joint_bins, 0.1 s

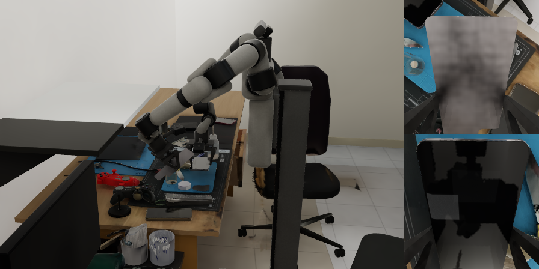R joints -49 25 -87 -122 45 79 5, 222 22 49, 0 8 -100, 100 3 0, 76. L joints -73 63 -91 -78 12 -56 -72, 291 261 144, -43 -34 -84, -62 79 0, 68. Camera -39 1790 824, 13 -93 -34, -99 -14 0

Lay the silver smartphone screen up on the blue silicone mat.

133 122 126 135 126 131 130 171 131 135 132 119 78 129 160 156
